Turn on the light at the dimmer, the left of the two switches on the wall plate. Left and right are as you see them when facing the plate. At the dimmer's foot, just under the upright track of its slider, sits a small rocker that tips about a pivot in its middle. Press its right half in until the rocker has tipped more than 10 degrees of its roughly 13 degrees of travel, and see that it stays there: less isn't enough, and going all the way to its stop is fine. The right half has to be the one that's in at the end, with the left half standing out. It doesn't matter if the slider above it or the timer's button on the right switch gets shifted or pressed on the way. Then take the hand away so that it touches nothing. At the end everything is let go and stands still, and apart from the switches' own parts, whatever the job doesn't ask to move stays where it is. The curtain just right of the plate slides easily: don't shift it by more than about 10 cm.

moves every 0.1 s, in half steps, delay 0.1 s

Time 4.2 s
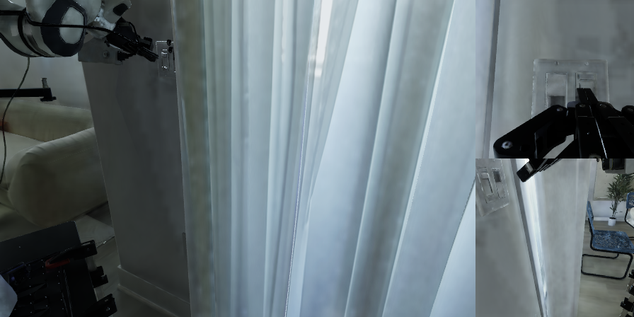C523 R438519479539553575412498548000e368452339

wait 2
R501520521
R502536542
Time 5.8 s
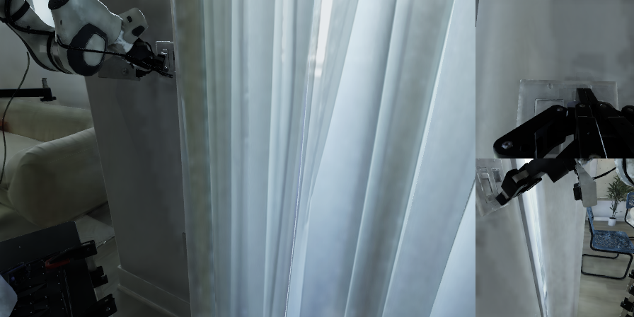C523 R442531493539554575412499547000e377452358

R507500513
R503500509
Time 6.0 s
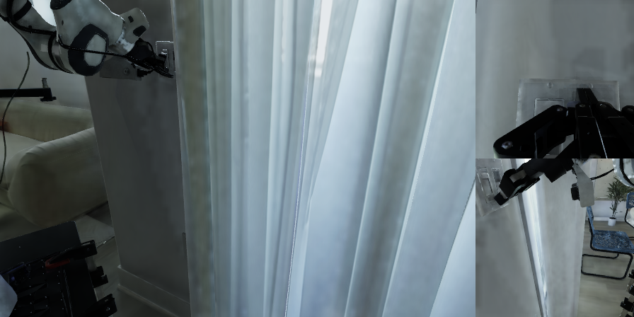C523 R443531493539554575412499547000e378452359

R503500508
R499500504
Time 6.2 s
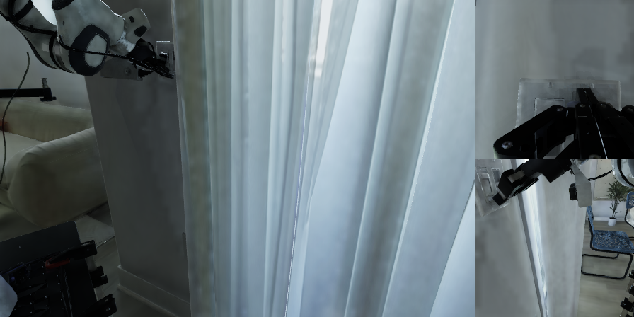C523 R443531494539554575412499547000e378453360

R499500504
R499500504
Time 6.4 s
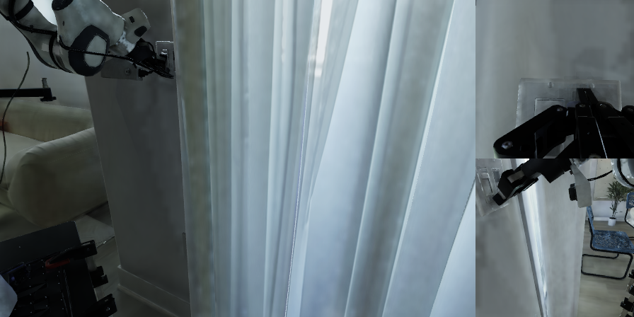C523 R443531494539554575412499547000e378453360

R499500504
R499498504
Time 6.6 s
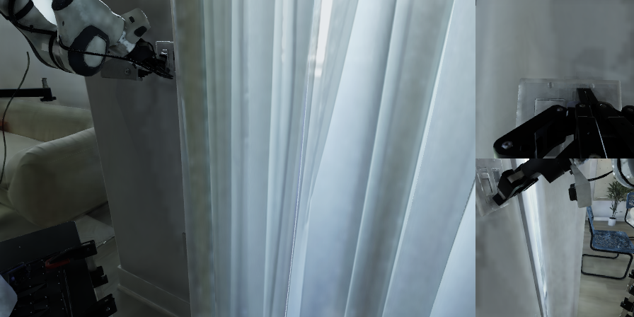C523 R443531494539554575412499547000e378453360

R499498504
R499498504
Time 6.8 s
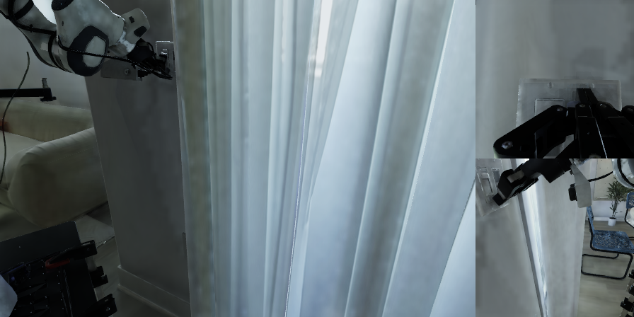C523 R443531494539554575412498548000e378453360

R499498504
R499498504
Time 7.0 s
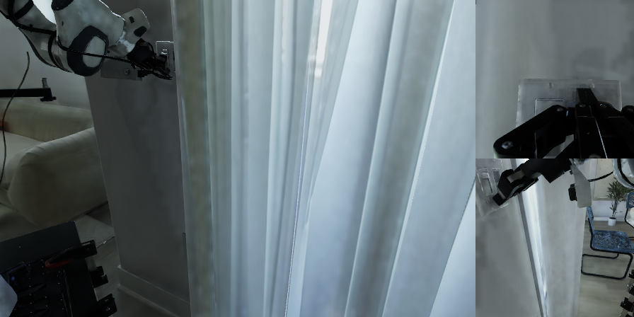C523 R443531494539554575412498548000e378453360

R499498504
R499498504
R487484481
R474470458
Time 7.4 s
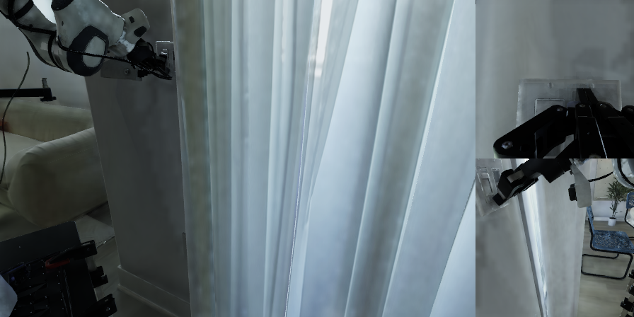C523 R443531494539553575412498548000e378452359

R463462439
R462468435
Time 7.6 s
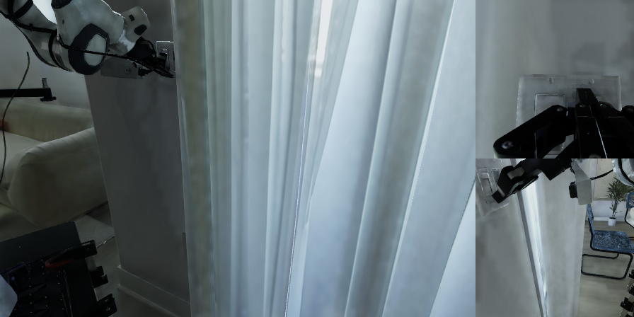C523 R442528493538552576411498546000e378452357

R451444411
R445418394496504501500
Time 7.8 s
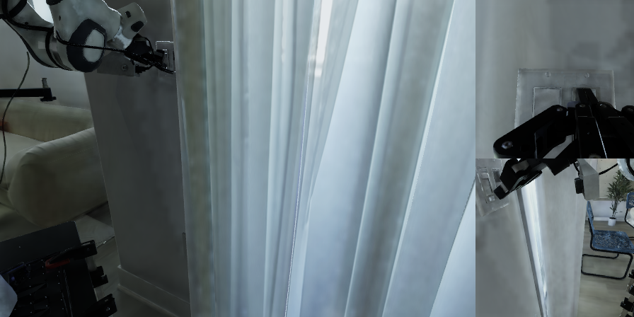C523 R440526491538552576411498545000e376452353

R455430403497506503500
R465452419499506503500
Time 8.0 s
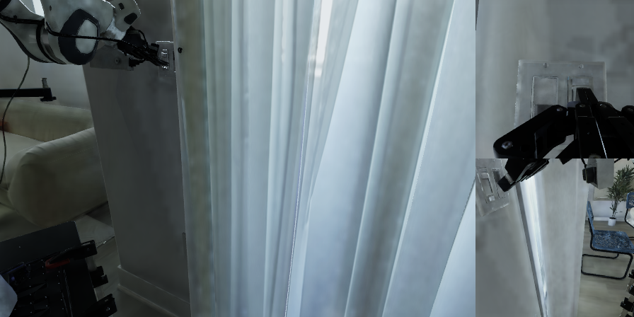C523 R437519487538552576411499545000e371451346

R475482437497506503500
R485506452497504503500
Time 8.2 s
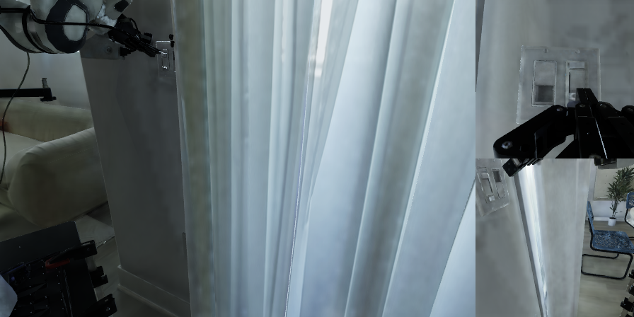C523 R435515484539552576411499546000e368452342

R491514463498504505500
R493512469498504505500
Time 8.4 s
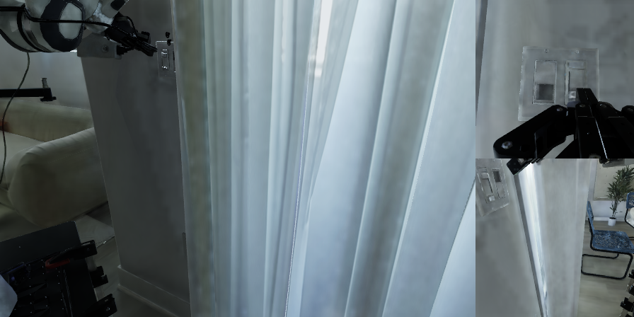C523 R435516482539552576411499546000e367452340

R492506473
R493498479
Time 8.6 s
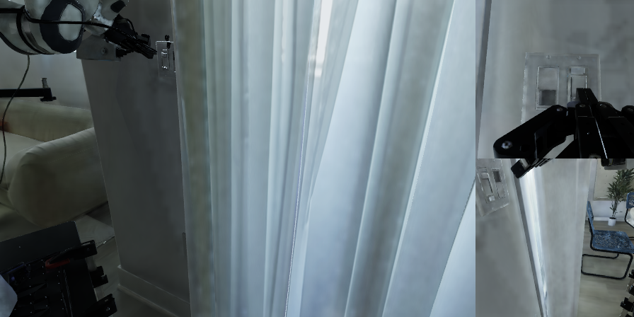C523 R435518481539553575412498547000e367452339

R493494487
R496496495
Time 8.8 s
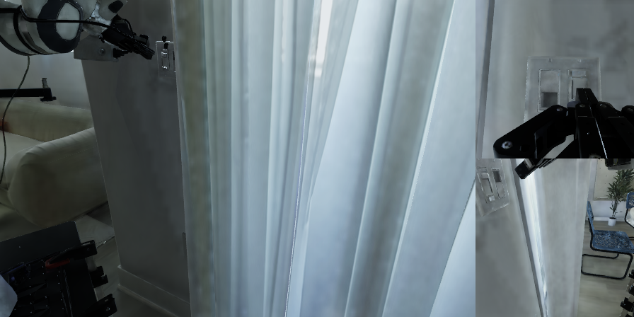C523 R435517479539553575412498547000e366452337

hold
R501502504
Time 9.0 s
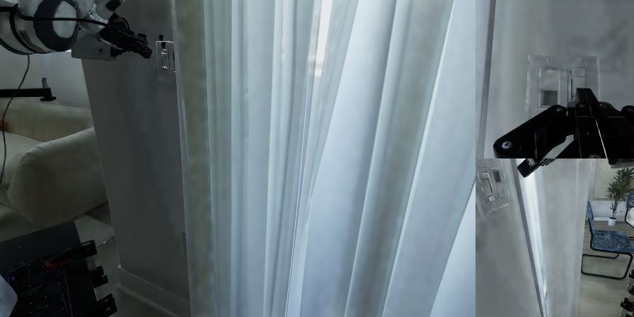C523 R434517478539553575412498548000e365452336

R502502506
R502502506
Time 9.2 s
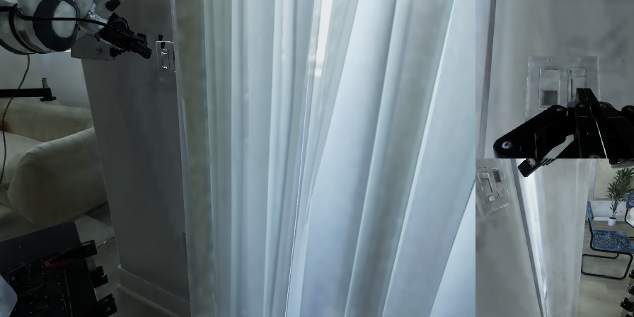C523 R434517478539553575412498548000e365452336

R502502506
R502502506
R502502506
R502502506
R502502506
R502500506
R502498506
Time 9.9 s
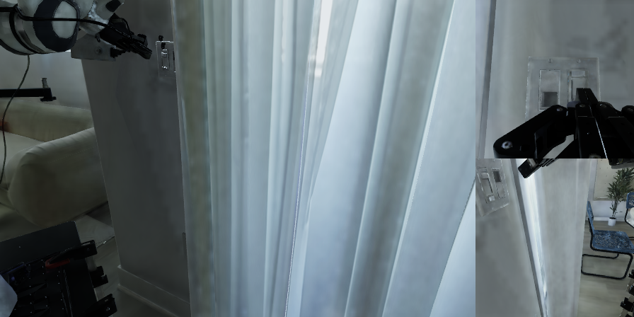C523 R434517478539554575412497548000e365452336

R502496506
R502496506
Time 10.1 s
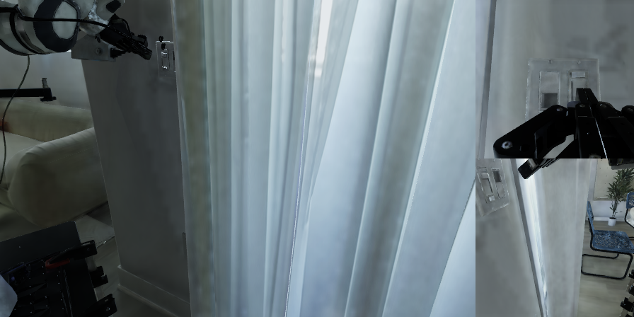C523 R434517478539554575412497548000e365452337

R502496506500500500540
R501496504499500498540
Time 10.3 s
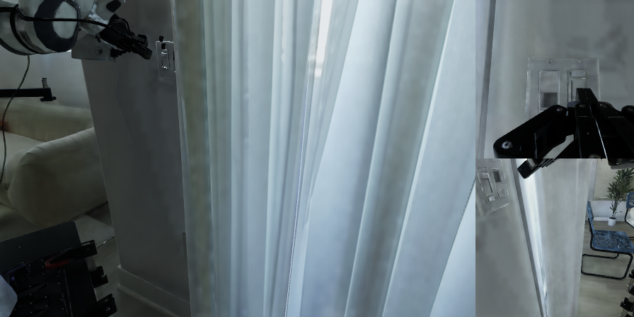C523 R434517479539554575412497548003e365452337

R501498502499500498540
R502500499499500498540
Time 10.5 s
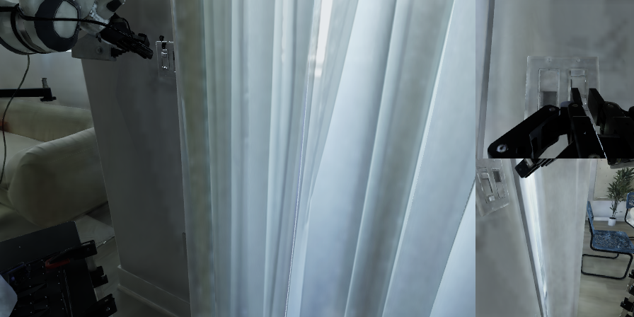C523 R434517479539553575412497548020e365452337

R502500499500500500540
R502500499500500500540
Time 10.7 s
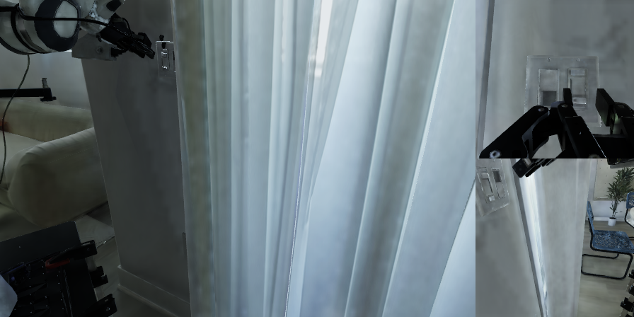C523 R434517479539554575412497548032e365452337

R502500499500500500540
R502500499500500500540
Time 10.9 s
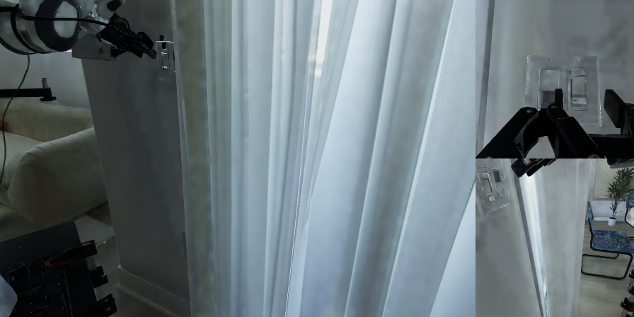C523 R434517479539554575412497548053e365452337

R502500499500500500532
R500500500500500500524
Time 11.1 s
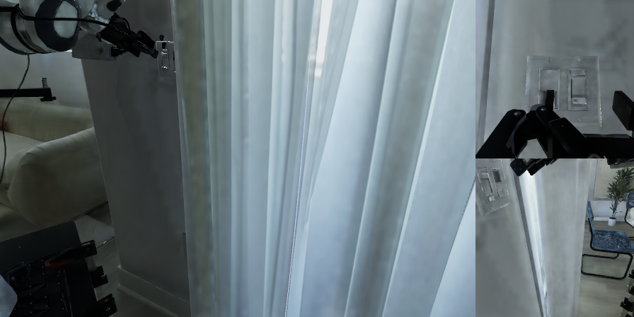C523 R434517479539554575412497548070e365452337

R500500500500500500515
R500500500500500500507
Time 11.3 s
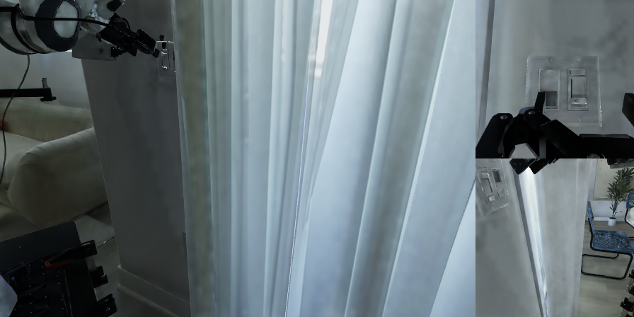C523 R434517479539554575412497548085e365452337

hold
hold
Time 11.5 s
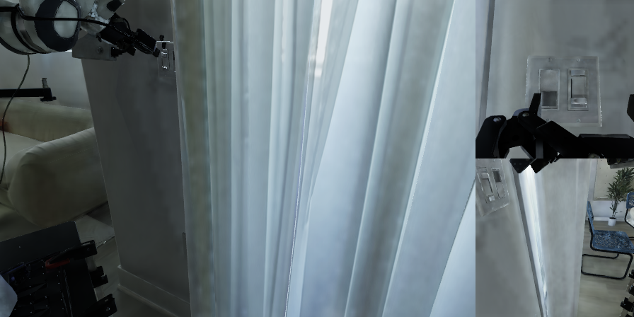C523 R434517479539554575412497548085e365452337

hold
hold
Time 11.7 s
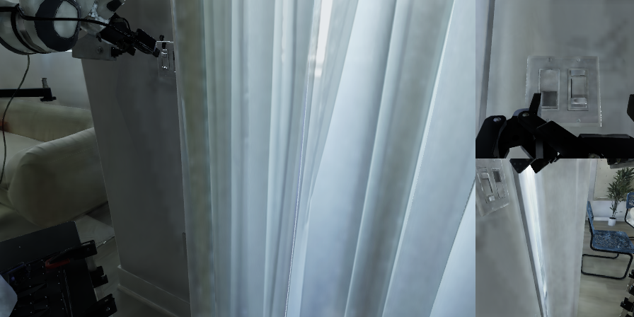C523 R434517479539554575412497548085e365452337

hold
hold
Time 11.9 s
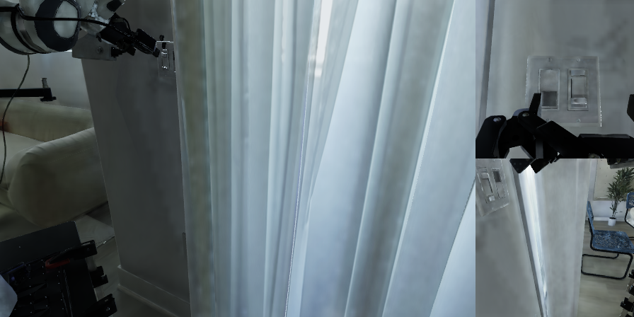C523 R434517479539554575412497548085e365452337

hold
hold
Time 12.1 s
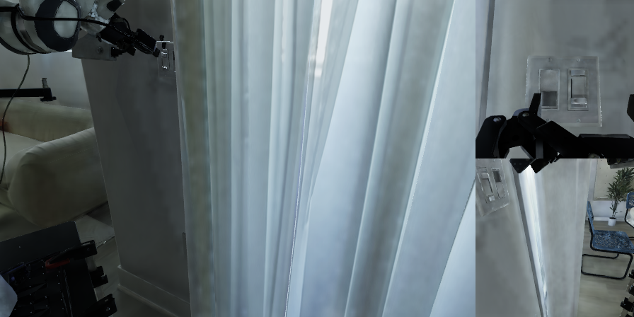C523 R434517479539554575412497548085e365452337

hold
hold
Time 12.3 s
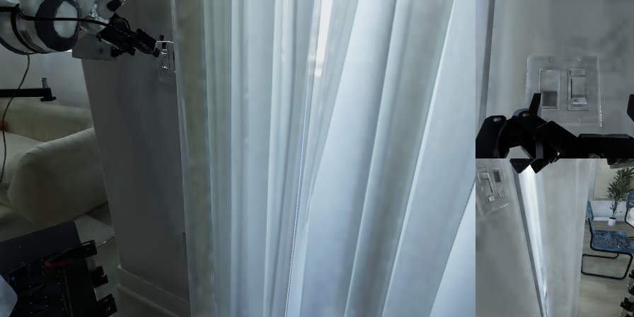C523 R434517479539554575412497548085e365452337

hold
hold
